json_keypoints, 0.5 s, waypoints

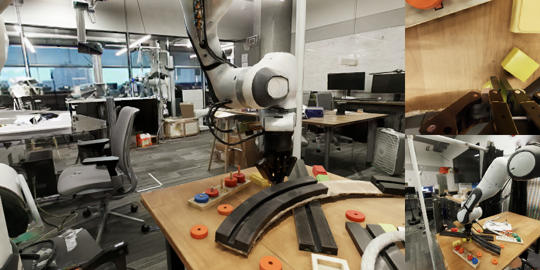R 607 52 24, 0 0 -100, 98 -18 -1, 2. Camera 68 -301 305, 62 76 -21, 77 -64 -2
{"arm": {"points": [608.1, 51.6, 143.6, 596.6, 53.8, 23.7, 618.3, 49.9, 23.5]}}

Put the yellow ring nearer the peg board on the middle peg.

{"arm": {"points": [579.4, 75.1, 132.7, 568.4, 77.0, 12.7, 590.2, 73.0, 12.7]}}
